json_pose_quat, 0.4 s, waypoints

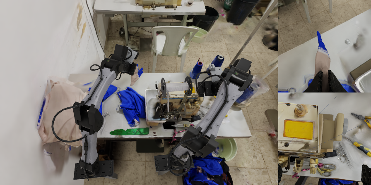R 267 -387 311, 44 1 -90, 0 -100 -1, 94. L 501 -39 246, 53 -43 -73, -59 -81 4, 9. Camera -101 -34 946, 52 -3 -85, -9 -100 -2
{"right": {"position": [0.267, -0.387, 0.311], "rotation": [0.006, -0.974, 0.003, -0.227], "gripper": 0.094}, "left": {"position": [0.501, -0.039, 0.246], "rotation": [0.131, 0.886, -0.282, 0.343], "gripper": 0.009}}

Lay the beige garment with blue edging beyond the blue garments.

{"right": {"position": [0.312, -0.421, 0.316], "rotation": [0.008, -0.948, -0.001, -0.317]}, "left": {"position": [0.527, -0.030, 0.175], "rotation": [0.117, 0.881, -0.294, 0.351], "gripper": 0.000}}
